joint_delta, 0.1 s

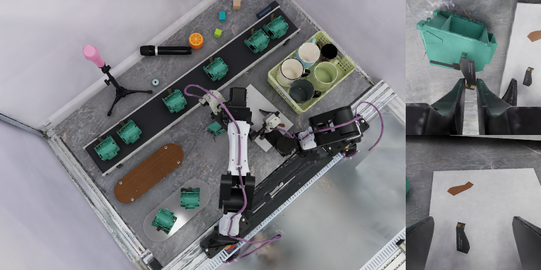R joints 65 118 26 79 62 9, 278 -58 46, 99 3 -12, 4 -100 3, 83. L joints -42 114 93 -59 -17 -50, 313 51 96, 32 9 -94, 16 -99 -4, 10. Camera 138 300 1402, 15 -12 -98, -62 -78 0

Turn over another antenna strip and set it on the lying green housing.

R500500500500500500501 L500491498506506504495
